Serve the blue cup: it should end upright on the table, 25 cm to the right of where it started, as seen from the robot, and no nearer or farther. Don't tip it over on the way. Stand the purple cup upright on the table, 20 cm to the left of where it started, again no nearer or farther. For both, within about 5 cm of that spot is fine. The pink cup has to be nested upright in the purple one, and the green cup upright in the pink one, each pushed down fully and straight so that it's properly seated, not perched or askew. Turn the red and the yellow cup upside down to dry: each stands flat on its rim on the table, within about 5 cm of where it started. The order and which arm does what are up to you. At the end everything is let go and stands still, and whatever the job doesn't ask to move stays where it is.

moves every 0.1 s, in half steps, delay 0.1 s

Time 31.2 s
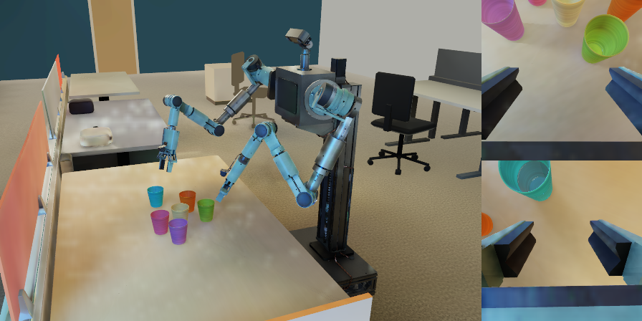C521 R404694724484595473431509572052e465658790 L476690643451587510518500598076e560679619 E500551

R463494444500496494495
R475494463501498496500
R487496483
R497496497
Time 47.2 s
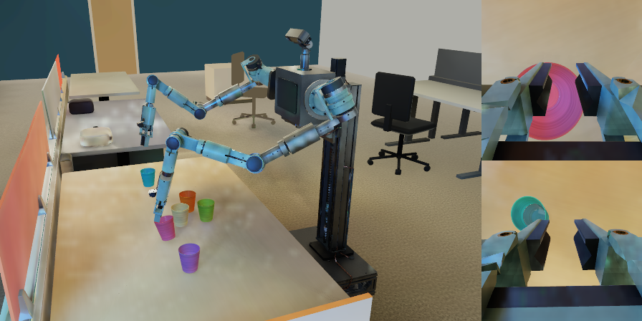C521 R370678779485596477440510580024e441644819 L415705628475596511503490599024e511643618 E500551

L504464495
L507452492
L532464471499494502509
L555478448499488502509
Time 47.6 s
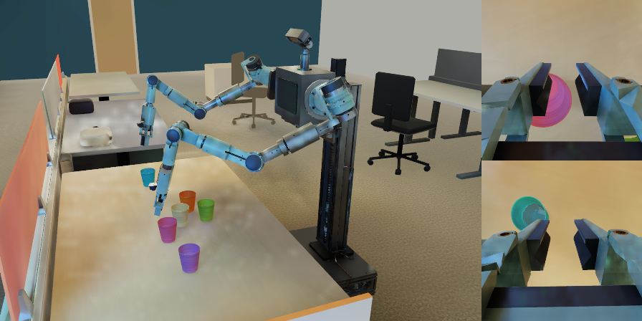C521 R370678780485596477440510580024e441644819 L417696627474596511503490599025e512643616 E500551

L567488437500488500516
L569490438500488500511e547534453
L550490454500492500511
L536496466501496498505
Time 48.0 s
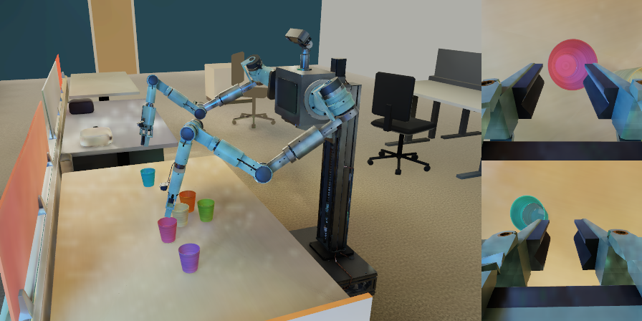C521 R371678780485596477440510580024e441644820 L428693616472596509495489599040e519650609 E500551

L516498485
hold
hold
hold
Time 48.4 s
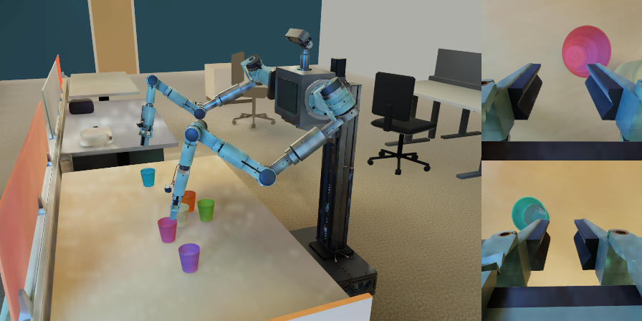C521 R370678779485596477440510579024e441644819 L433693611473596508493489599044e522651606 E500551

hold
L489514500500498500495
L478530501499498502495
L475546504498500499492
L473556505498500499492
L479548505500500500492
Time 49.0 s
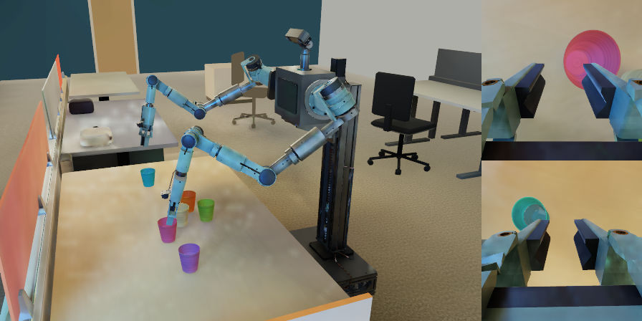C521 R370678779485596477440510579024e441644819 L429701611473596508491489599036e522652607 E500551

L488538504500500500492
L493520502500500500494
L500504500
hold
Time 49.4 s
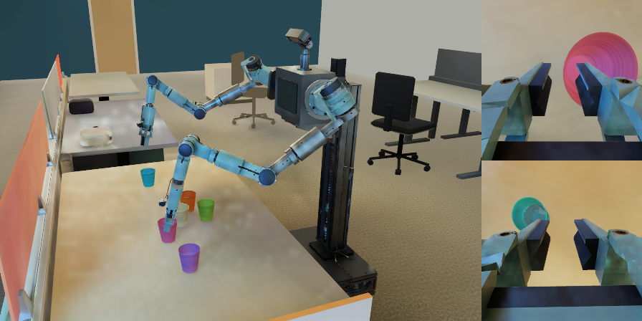C521 R370678779485596477440510579024e441644819 L427707612473596508491489599024e522652608 E500551

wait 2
L500500500500500500495
L500500500500500500495
L499498502500500500492
L500498500500500500492
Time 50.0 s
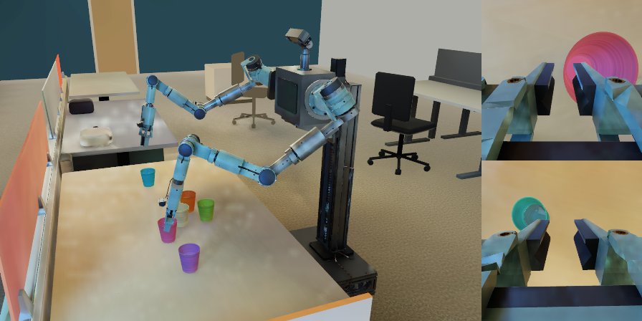C521 R370678779485596477440510579024e441644819 L427707612473596508491489599018e522652608 E500551

L500500500500500500492
L500500500500500500495
L500498500500500500495
L500498500500500500495
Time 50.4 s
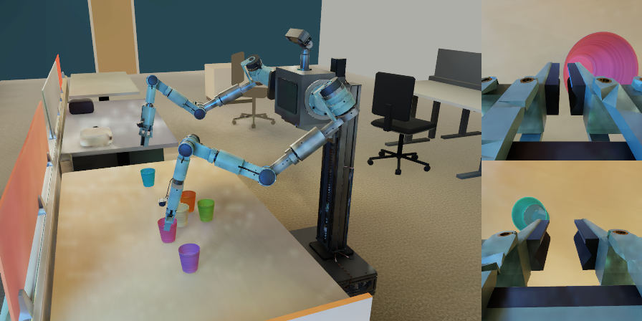C521 R370678779485596477440510579024e441644819 L427707612473596508491489599005e522652608 E500551

hold
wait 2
L500482500500500500506
L500466500
L498438499
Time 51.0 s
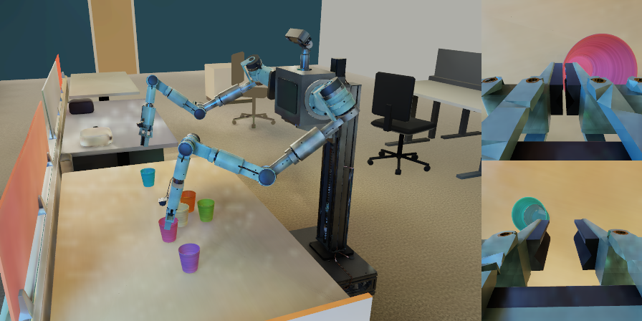C521 R370678779485596477440510579024e441644819 L427706612473596508492490599002e521651608 E500551

L498416499
L499402497
L501396496
L518428468500498500500
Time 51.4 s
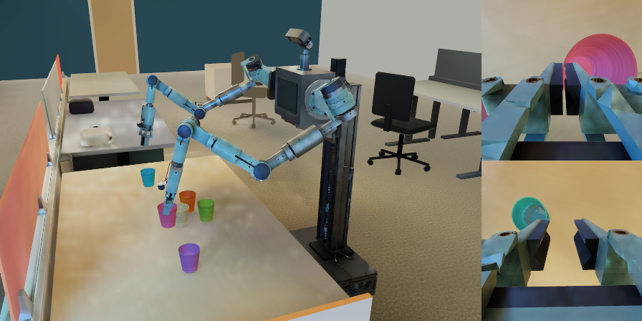C521 R370678779485596477440510579024e441644819 L427688612474596507492490599002e517646606 E500551

L532462441500494500500
L546488421500492500500
L553498406500490500500
L556502403500490500500
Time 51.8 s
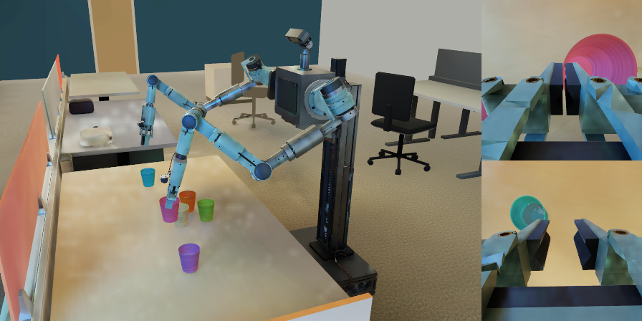C521 R371678780485596477440510580024e441644820 L434680600473596506488490599002e518644599 E500551

L555504405500490500500
L555508405500492500500
L555510405500492500500
L551510412500494500500
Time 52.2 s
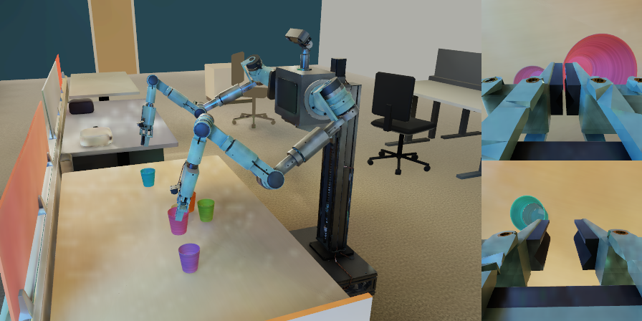C521 R370678780485596477440510580024e441644820 L445681579472596505481490598002e528647588 E500551

L546512419500496500500
L534510442
L524506462
L511502483
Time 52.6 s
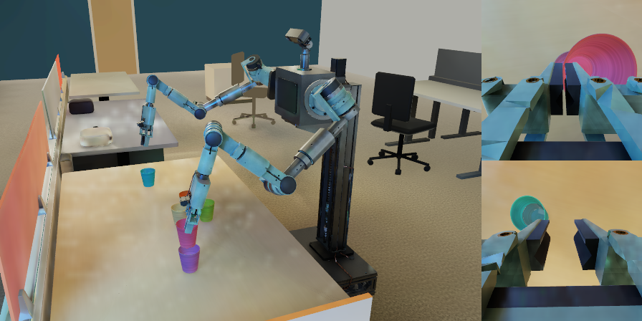C521 R370678780485596477440510580024e441644820 L455683564472596504478490597002e536648580 E500551

hold
hold
hold
L501514498
L501528498
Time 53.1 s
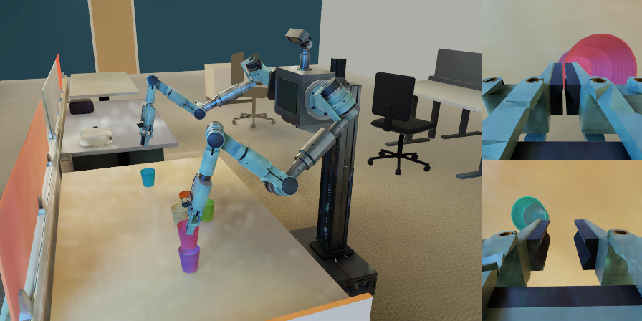C521 R370678779485596477440510580024e441644819 L455684562472596504478490597002e538649579 E500551

L503544499
L503556499
L503558499
L502556501
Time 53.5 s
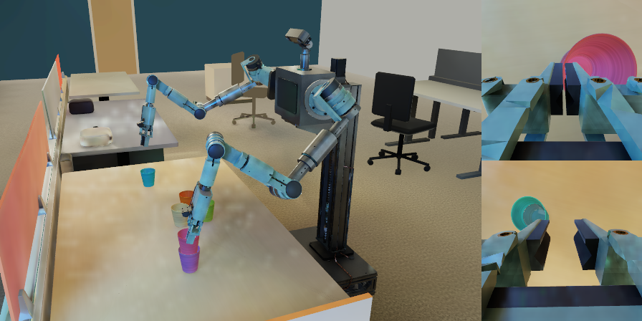C521 R370678779485596477440510580024e441644819 L455693562472596504479489597002e541652580 E500551

L502542501
L502530501
L501520498
L500514500
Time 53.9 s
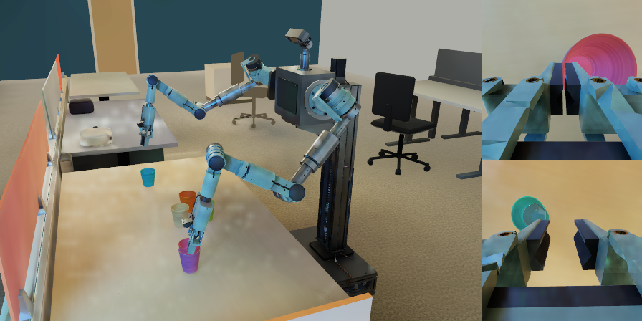C521 R370678779485596477440510580024e441644819 L456702562472596504479489597002e544656582 E500551

L502506501
hold
hold
hold
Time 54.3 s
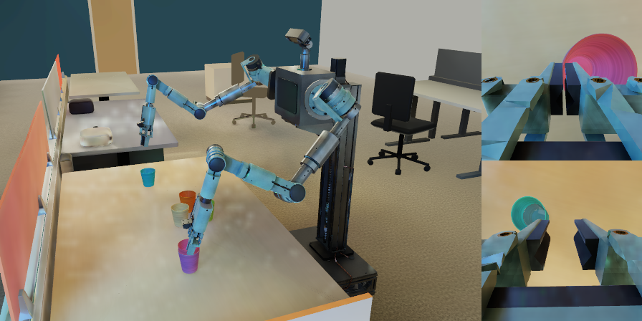C521 R370678779485596477440510580024e441644819 L455703562471596504478489597002e545656582 E500551

L500500500500498500524
L500500500500498500524
L502500501500500500517
hold
hold
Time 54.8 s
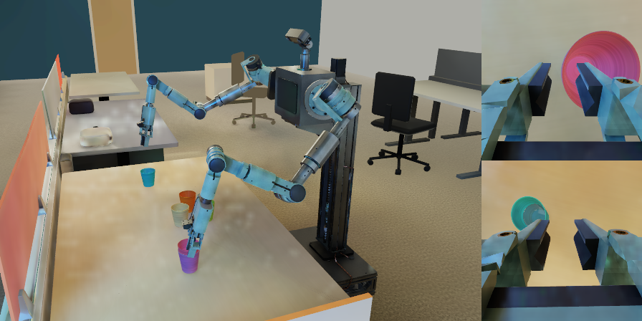C521 R370678779485596477440510580024e441644819 L455703562471596504478489597025e545656582 E500551

hold
L498482499
L498468499
L500448506
L500430513500502500500
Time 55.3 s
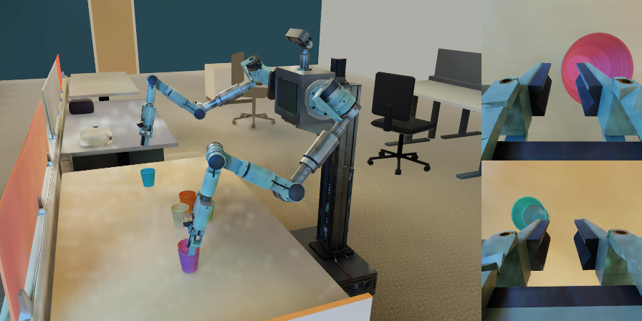C521 R370678779485596477440510580024e441644819 L456701562472596504478489597025e544655582 E500551

L503454546500508500500
L506482579500510500500
L509498597501514498506
L510502601500514500506
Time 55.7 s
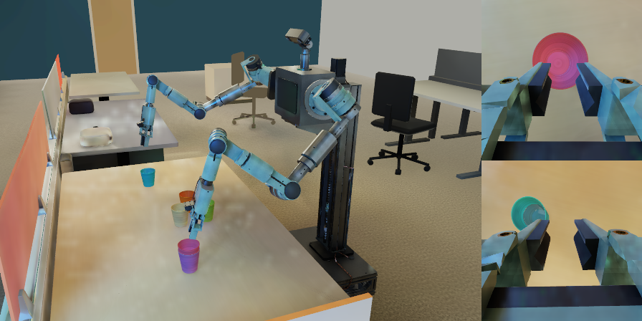C521 R370678779485596477440510580024e441644819 L457691573472596506483489598025e540655585 E500551

L512502602500514500507
L513502605500514500500
L511502604500514500505
L511502604500516500500
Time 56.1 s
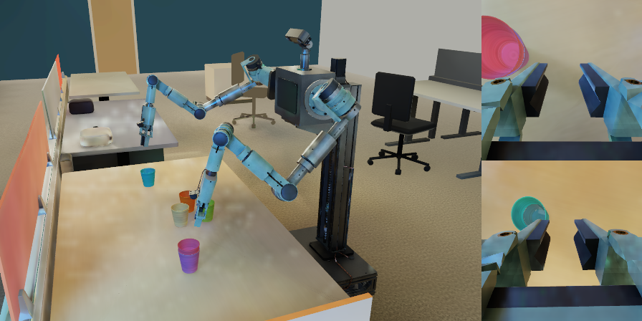C521 R370678779485596477440510580024e441644819 L459691596473596509494489599032e539660594 E500551

L510502601500514500505
L511504604501514498500
L510502606500514500506
L510500606500514500505
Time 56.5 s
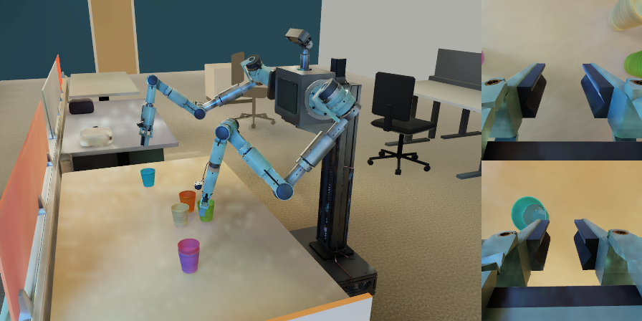C521 R370678779485596477440510580024e441644819 L461692619475596512505489599036e538664605 E500551

L510502606500516500506
L511502604500516500500
L511502593500512500505
L510500584500510500500
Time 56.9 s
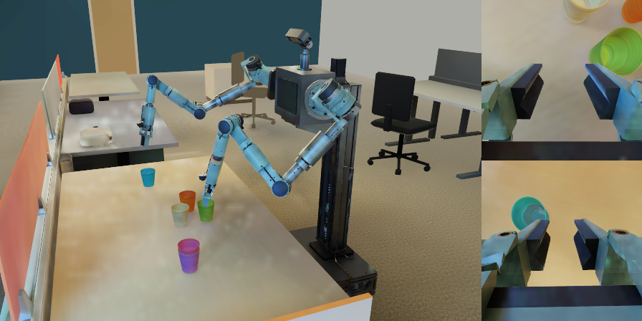C521 R370678779485596477440510580024e441644819 L464692641476596514516490598042e536666616 E500551

L508500560500508500500
L504500542502506501500e494494500
L501500520e496494488
hold
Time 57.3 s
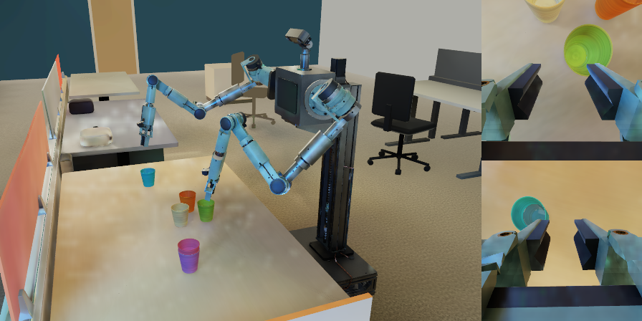C521 R370678779485596477440510580024e441644819 L465693653477596516521489597044e535667621 E500551

hold
hold
L493508502
L486518503
L478532507498502499495
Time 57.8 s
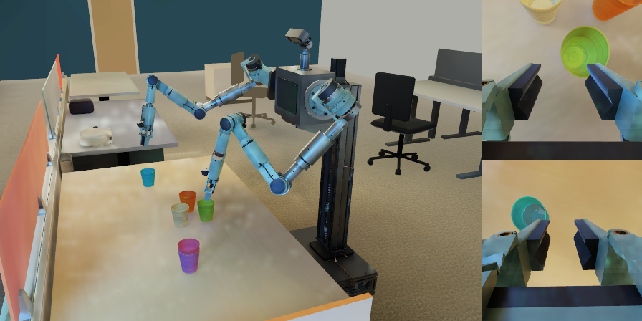C521 R370678779485596477440510580024e441644819 L464694654477596516521489597044e535667620 E500551

L471544509498502499495e502496484
L478544509500500500492e505498481
L485542505500500500492
L490536505500500500492
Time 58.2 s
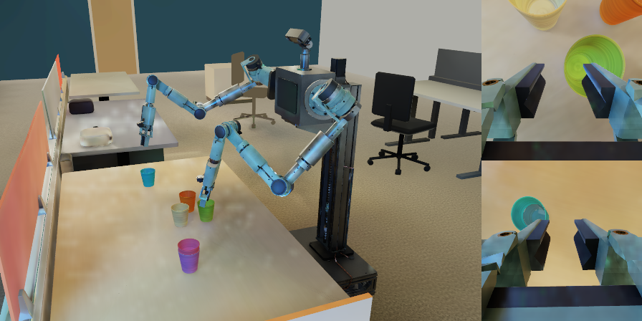C521 R370678779485596477440510580024e441644819 L459703655477596515522490597035e536667618 E500551

L494528504500500500492
L497514503500500500494
Le497496490
Le497494490
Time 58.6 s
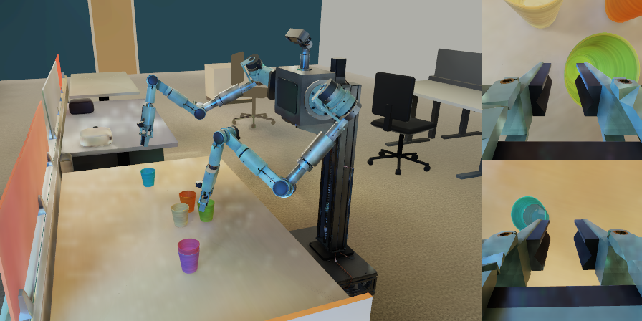C521 R370678779485596477440510580024e441644819 L458708656477596515522490597024e538668618 E500551

hold
hold
hold
L501498498500500500495
L501498498500500500495
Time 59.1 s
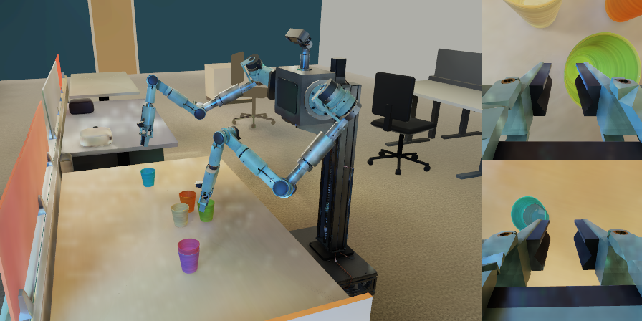C521 R370678779485596477440510580024e441644819 L458708656477596515522490597023e538668617 E500551

L500500500500500500492
L500500500500500500492
L500498500500500500492
L500498500500500500495
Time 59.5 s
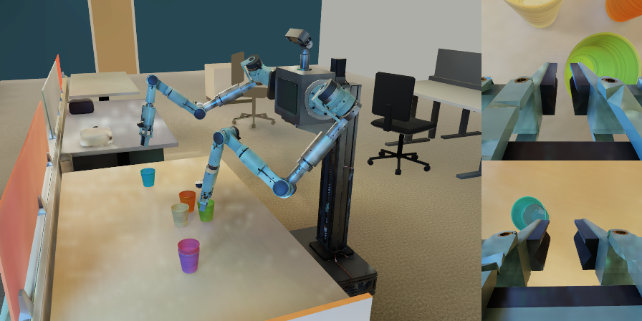C521 R370678779485596477440510580024e441644819 L458708656477596515522490597011e538667617 E500551

L500500500500500500495
L500500500500500500495
hold
hold
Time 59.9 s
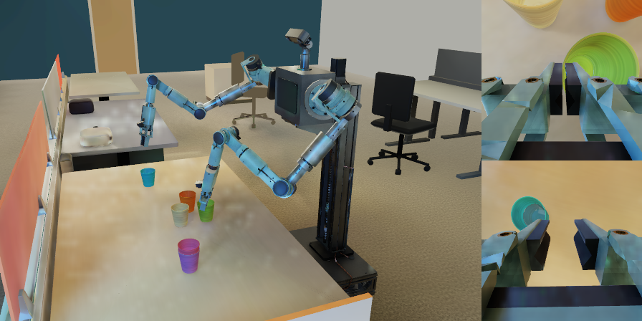C521 R370678779485596477440510580024e441644819 L458708656477596515522490597003e537667617 E500551

hold
L500482500501500498506
L500468500
L498450487
L498436470502498501500
L495446437502494501500
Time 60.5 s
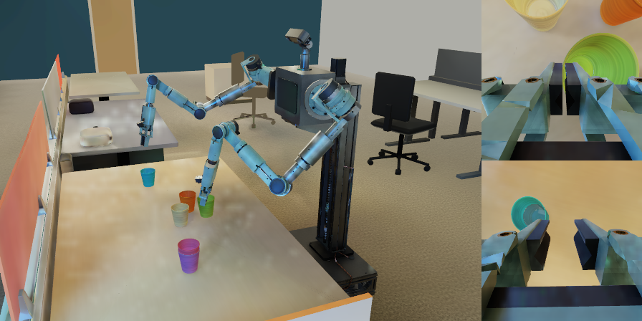C521 R370678779485596477440510580024e441644819 L458700654478596516522489597003e534665616 E500551

L495462409499490502500
L496468399499490502500
L496468399500492500500
L494466398500490500500
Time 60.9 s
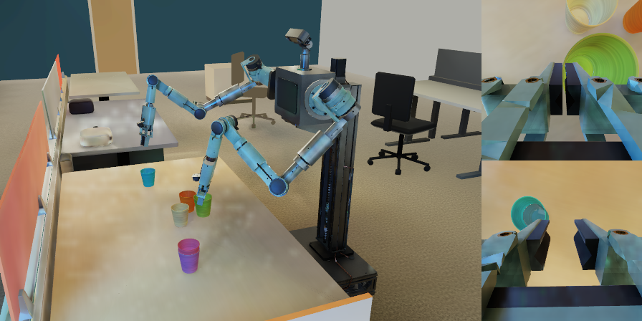C521 R370678779485596477440510580024e441644819 L457692635476596515515489598003e533661606 E500551

L494466398500490500500
L496468399500492500500
L496468399500490500500
L496468399498490499500
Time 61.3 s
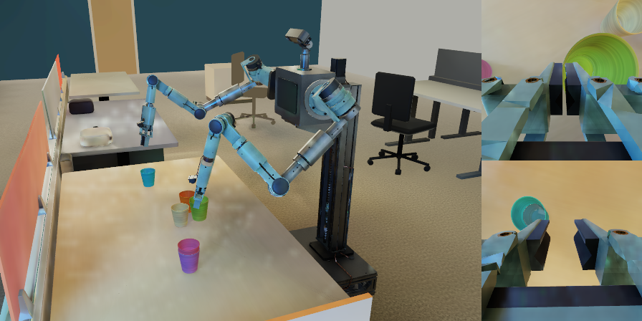C521 R370678779485596477440510580024e441644819 L456685613475596513508489599003e533655594 E500551

L494466398500492500500
L494468398500490500500
L496470399500490500500
L496482399500492500500
